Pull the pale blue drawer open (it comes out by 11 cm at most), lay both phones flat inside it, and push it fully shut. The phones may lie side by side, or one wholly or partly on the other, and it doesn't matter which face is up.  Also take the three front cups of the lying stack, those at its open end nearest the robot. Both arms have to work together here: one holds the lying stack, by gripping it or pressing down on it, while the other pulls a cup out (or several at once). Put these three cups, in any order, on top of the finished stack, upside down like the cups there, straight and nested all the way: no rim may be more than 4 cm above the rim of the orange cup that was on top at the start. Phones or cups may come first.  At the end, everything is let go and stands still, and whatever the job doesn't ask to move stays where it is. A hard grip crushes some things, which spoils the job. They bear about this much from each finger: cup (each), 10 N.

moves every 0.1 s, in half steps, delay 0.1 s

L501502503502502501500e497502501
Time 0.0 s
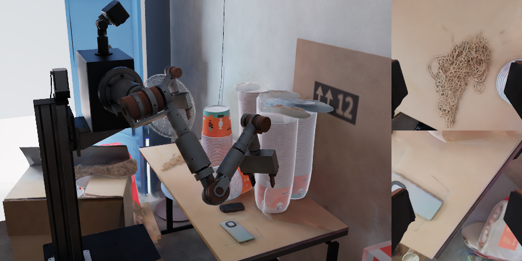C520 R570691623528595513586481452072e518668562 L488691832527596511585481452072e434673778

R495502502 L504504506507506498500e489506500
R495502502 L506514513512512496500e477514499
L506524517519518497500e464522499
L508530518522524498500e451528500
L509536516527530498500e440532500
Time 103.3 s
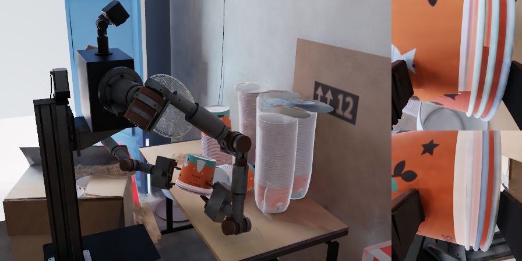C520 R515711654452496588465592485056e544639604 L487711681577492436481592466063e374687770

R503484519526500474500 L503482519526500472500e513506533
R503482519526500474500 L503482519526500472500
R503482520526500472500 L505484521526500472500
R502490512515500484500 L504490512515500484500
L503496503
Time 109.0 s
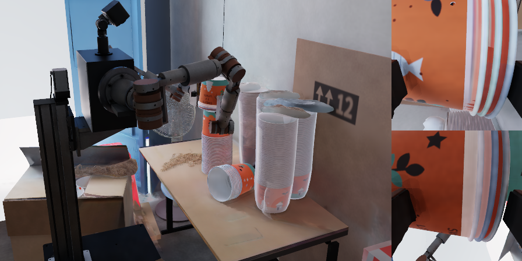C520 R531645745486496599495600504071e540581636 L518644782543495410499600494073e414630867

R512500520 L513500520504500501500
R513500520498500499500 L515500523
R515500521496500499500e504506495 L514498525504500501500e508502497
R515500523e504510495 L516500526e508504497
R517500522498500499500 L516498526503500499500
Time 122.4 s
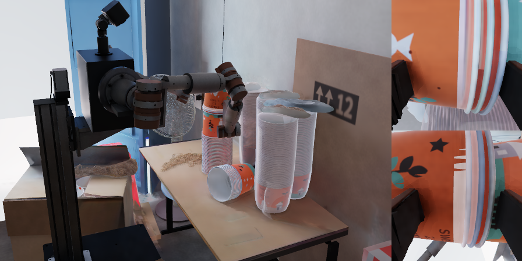C520 R540655757487500599498600500057e542598634 L524654794542500409497600498063e417638861

R500506500 L500506500
R500512500 L500512500
R500514500 L500514500
R500514500 L500514500
R500514500 L500514500
R498512499 L500510500
R498512499 L500510500
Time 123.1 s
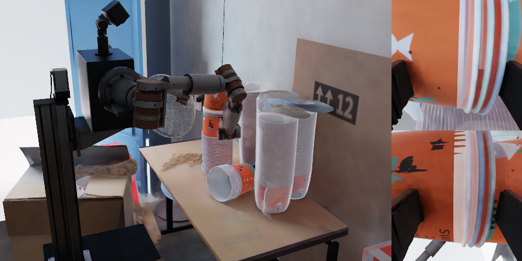C520 R540657757487500599498600500057e542600634 L525656794543500410498600498063e418640860

R500510500 L500510500
R500510500497500501500 L500510500502500501500
R500510500 L500508500
R500508500 L500508500
R500506500 L500508500
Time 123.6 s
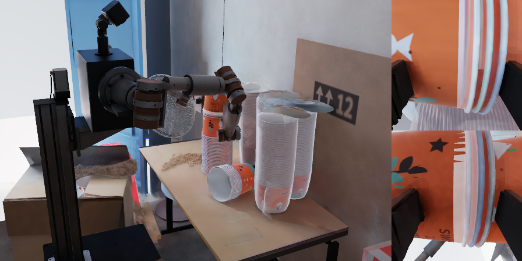C520 R540660757487500599497600499057e541602635 L524659794542500409498600499063e418640859

R500506500 L500506500
R500506500 L500506500
R500506500 L500504500
R498506499 L500504500
R500506500 L500504500
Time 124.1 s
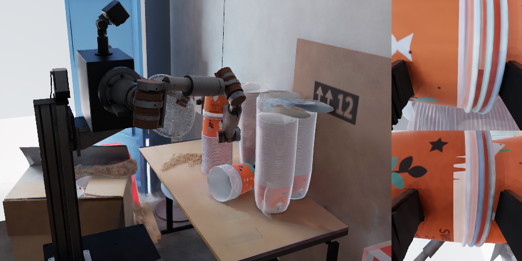C520 R540661757487501599497600499057e541603635 L525660794543500410498600499063e418641859

R500506500 L500506500
R500506500 L500506500
R500506500 L500506500
R500504500 L500504500
R500504500e504508491 L500504500
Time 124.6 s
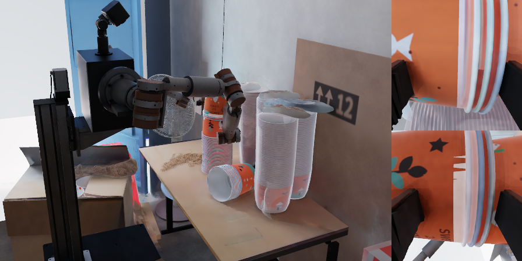C520 R540662757487501599497600499057e541605635 L525661794543500410498600499063e418641859

R500506500e504510491 L500506500
R500504500 L500506500
hold
hold
hold
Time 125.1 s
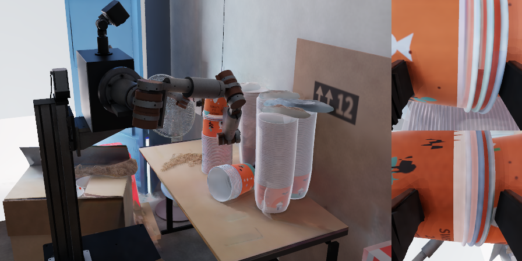C520 R540663757486501599497600499057e541606634 L525662794543500410498600499063e418642858

hold
R500502500498500499514 L502502501502500501514
R502504501498500499514 L503504499502500501510
R502512501 L500512500
R501522498 L499520502
R499528497 L499526502
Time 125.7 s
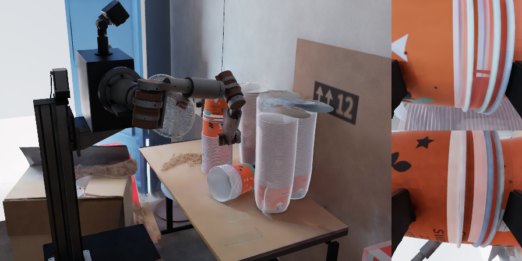C520 R540665757487501599498600499071e541607634 L525664794543501410497600500073e419642858

R499530497 L501528503
R499526497 L501526503
R501526496 L499524504
R501528496 L499526504
R500524496 L500522504
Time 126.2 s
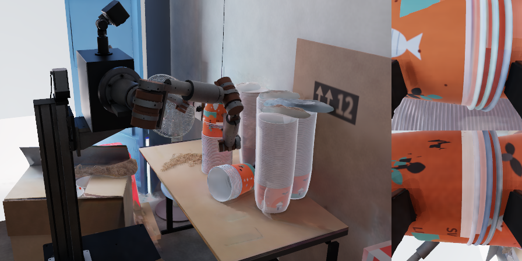C520 R540672757487501599498600499071e539613635 L524671795543501409497600500073e420645856

R500520496 L501518503
R501520498 L499518502
R501520498 L499520504
R499518497 L500518504
R501516496 L501514503
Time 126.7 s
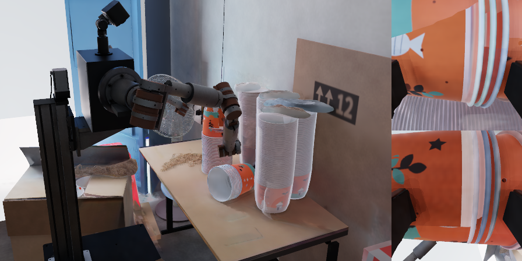C520 R541677756487501599498600499071e538618635 L524676796543501409497600500073e421647854

R501514498e498520493 L499512502
R501512496e499518491 L499512504
R502510494 L500510504
R504508491 L498506510
R504506484 L495504517
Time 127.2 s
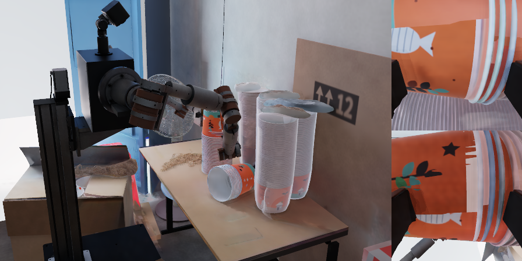C520 R540680755486501599498600499071e538620634 L523680797542501409497600500073e421648853

R500486478 L489486517
R497470475 L483468515
R488448471 L468450511
R477432467 L457438506
R460426465 L444432501
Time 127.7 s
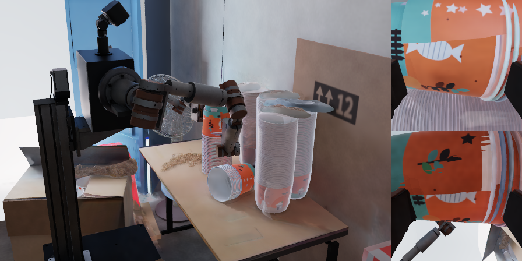C520 R538673748486501599498600498071e543613628 L518672799542501409497600500073e415644858

R453424462 L435432496
R472454478 L458464496
R493486495 L487494499
hold
hold
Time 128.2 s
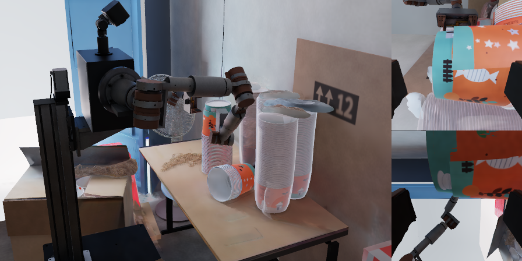C520 R531661743486500599498600499071e548601622 L509661799542501409498600500073e404638865

hold
hold
hold
hold
hold
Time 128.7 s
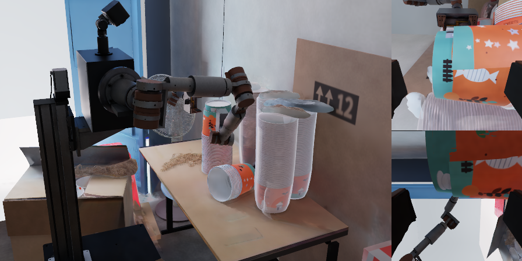C520 R531661743486501599498600499071e548601622 L509661799542501409498600500073e404638865

hold
hold
hold
hold
hold
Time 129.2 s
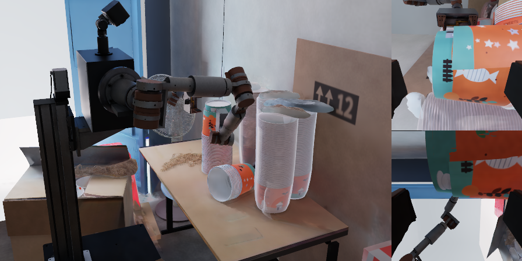C520 R531661743486501599498600499071e548601622 L509661799542501409498600500073e404638865

hold
